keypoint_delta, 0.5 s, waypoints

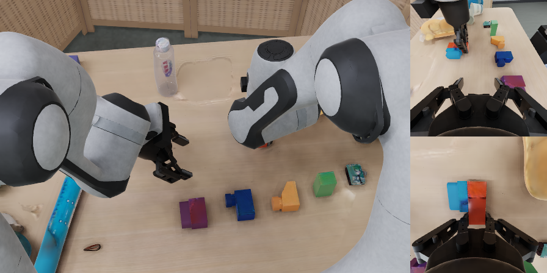R 133 1058 667, 0 100 1, 100 0 10, 34. L -44 1002 582, 65 75 9, 11 3 -99, 78. Camera 1078, 0 84 54, 100 0 0

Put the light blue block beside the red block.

R501498498534500503466500496 L590518629497500494498505494
